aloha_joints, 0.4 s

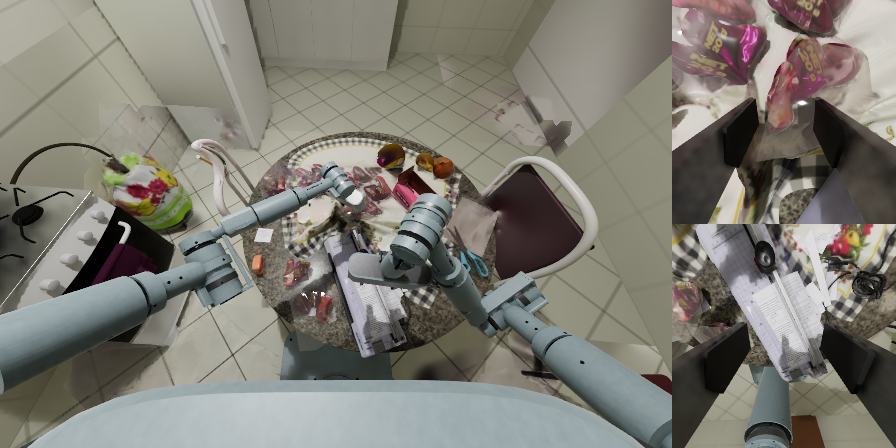R joints 149 -93 -130 -112 28 138 65, 337 -108 203, 14 -3 -99, -14 -99 1, 73. L joints -148 -111 149 -43 -20 62 -20, 677 -59 49, 26 -25 -93, -59 -81 5, 53. Base. Head 0 60. Camera 173 -1 792, 50 0 -87, 0 -100 0
[-2.575, -1.930, 2.602, -0.754, -0.356, 1.076, -0.353, 0.61, 2.603, -1.616, -2.269, -1.947, 0.480, 2.405, 1.130, 0.83, 0.000, 0.000, 0.000, 0.001, 1.048]

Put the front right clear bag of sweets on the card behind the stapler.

[-2.572, -1.945, 2.601, -0.693, -0.351, 1.027, -0.341, 0.59, 2.603, -1.616, -2.269, -1.947, 0.480, 2.405, 1.130, 0.82, 0.000, 0.000, 0.000, 0.000, 1.045]
